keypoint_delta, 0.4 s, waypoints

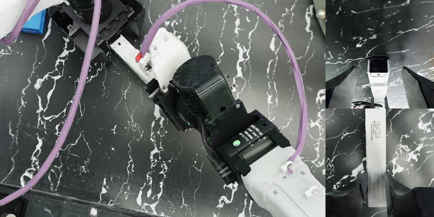R 16 723 124, -47 73 49, 72 0 69, 27. L -77 748 218, 9 99 -8, 71 0 70, 67. Camera 767, 0 99 13, 100 0 0

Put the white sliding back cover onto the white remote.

R485497513518496523479497485 L500499501504500501497499496
